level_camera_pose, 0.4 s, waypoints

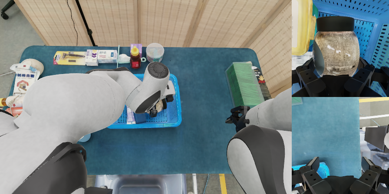R 278 527 90, 0 100 0, -9 0 -100, 85. L 35 778 280, -4 100 -1, 21 0 -98, 82. Camera 826, 2 92 39, 100 -2 0
R569632272500600500491500400085 L509695320496600499521500402082

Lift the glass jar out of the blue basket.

L509677317504600499520498402042
